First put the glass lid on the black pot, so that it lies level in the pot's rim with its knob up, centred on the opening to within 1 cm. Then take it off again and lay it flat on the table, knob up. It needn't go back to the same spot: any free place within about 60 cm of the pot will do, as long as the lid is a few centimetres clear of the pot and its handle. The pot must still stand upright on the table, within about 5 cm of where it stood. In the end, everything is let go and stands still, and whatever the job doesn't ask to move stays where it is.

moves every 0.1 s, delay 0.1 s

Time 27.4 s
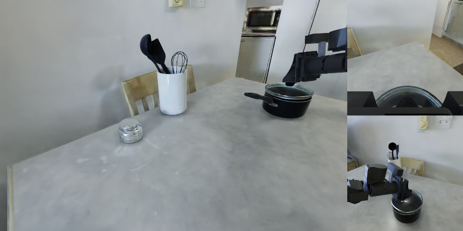C530 R611558416475532591597501526032

R499448504510500503490
R499452503509500503490
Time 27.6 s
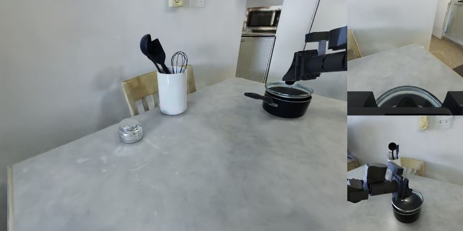C530 R611555416475531592597502526032

R499460502508500502490
R500473501505500501490
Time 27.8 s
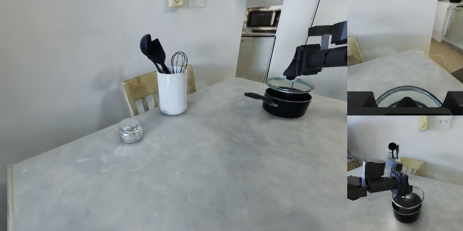C530 R611548417475525593597502526032

R500491500
R500505500
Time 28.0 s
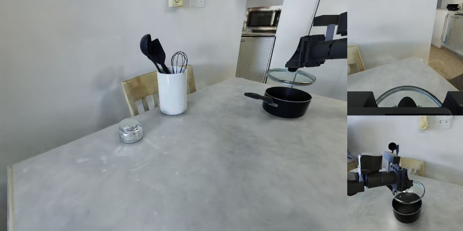C530 R611542417475522594597502526032

R500512499
R500512499
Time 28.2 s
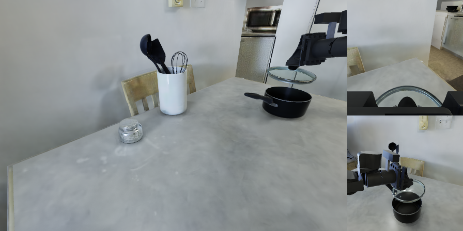C530 R611542417475522594597502526032

R500512500
R500511500
R501511500
R501511500
R500510500
R500510500
R498507494498499500490
R495505488
R488500471498497499490
R482491456498495499490
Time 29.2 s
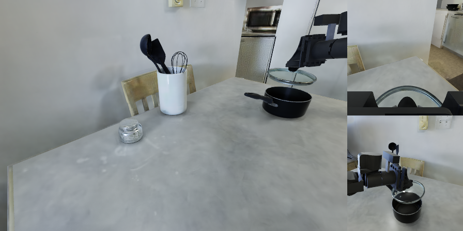C530 R611547415475526593597502526032

R472474439501492500490
R466458430504489501490
